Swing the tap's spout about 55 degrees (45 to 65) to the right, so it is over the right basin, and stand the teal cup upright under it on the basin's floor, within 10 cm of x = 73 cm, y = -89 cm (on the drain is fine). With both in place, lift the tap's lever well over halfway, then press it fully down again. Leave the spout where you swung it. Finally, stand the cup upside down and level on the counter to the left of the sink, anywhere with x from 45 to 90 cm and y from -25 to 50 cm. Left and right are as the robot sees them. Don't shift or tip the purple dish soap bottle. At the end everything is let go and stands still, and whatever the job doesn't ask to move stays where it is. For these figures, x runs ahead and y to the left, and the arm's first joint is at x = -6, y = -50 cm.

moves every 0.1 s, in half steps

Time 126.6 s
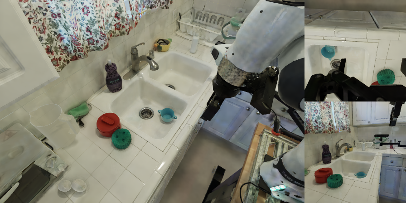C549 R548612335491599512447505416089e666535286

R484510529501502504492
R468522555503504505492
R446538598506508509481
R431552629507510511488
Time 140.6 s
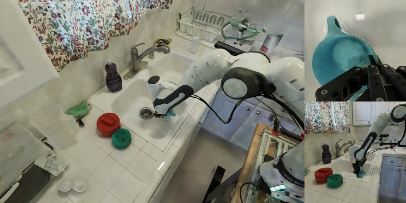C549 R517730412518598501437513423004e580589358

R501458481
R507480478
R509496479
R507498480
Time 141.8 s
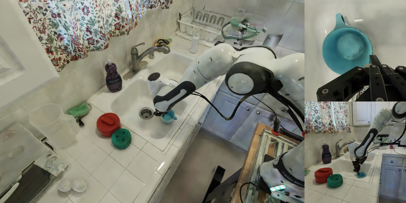C549 R518725410518598499437511424000e581584357

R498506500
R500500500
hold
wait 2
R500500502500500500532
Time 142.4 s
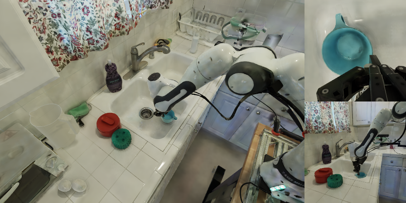C549 R518725410518598499437511424000e581584357

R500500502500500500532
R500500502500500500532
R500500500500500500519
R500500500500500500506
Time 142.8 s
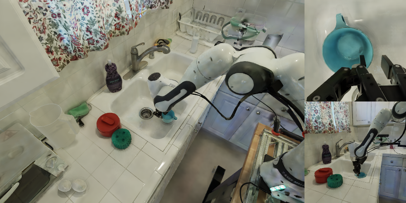C549 R518725410518598499436511424033e581584357

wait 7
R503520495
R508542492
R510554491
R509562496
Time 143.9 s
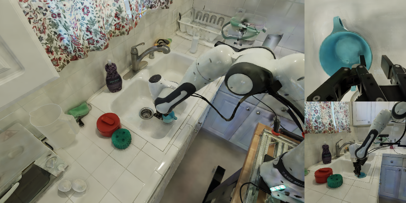C549 R519729408517598499437510423032e581586358

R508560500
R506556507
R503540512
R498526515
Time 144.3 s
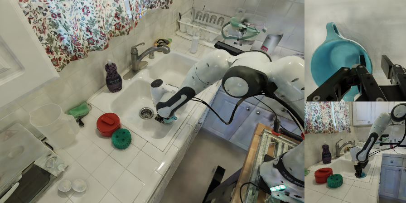C549 R521735406517599498437509423032e580589358

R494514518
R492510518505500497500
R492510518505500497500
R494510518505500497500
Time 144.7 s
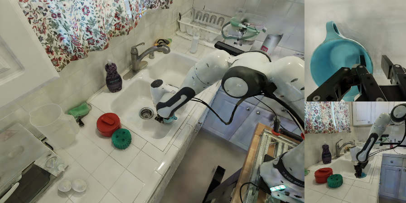C549 R520736407517599498436509423032e580590359

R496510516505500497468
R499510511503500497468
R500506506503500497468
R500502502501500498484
